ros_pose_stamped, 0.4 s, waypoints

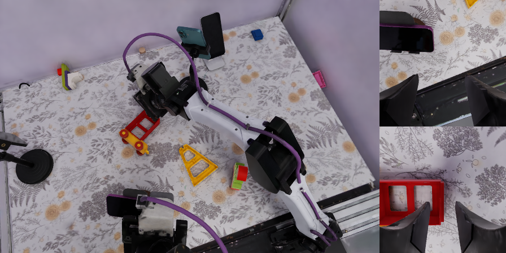R 500 14 55, 47 45 -76, 56 -82 -14, 36. L 136 70 205, 56 -22 -80, -38 -93 -1, 61. Camera 149 -6 782, 33 -10 -94, -30 -95 0
right_pose: {position: {x: 0.4995, y: 0.0143, z: 0.0550}, orientation: {x: -0.903, y: -0.255, z: -0.304, w: 0.163}}
right_gripper: {position: 0.0358}
left_pose: {position: {x: 0.1356, y: 0.0696, z: 0.2045}, orientation: {x: 0.931, y: -0.183, z: 0.312, w: 0.057}}
left_gripper: {position: 0.0610}

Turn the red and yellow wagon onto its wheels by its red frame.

right_pose: {position: {x: 0.4978, y: 0.0187, z: 0.0304}, orientation: {x: -0.901, y: -0.259, z: -0.307, w: 0.163}}
right_gripper: {position: 0.0357}
left_pose: {position: {x: 0.1356, y: 0.0697, z: 0.2046}, orientation: {x: 0.931, y: -0.183, z: 0.312, w: 0.056}}
left_gripper: {position: 0.0609}
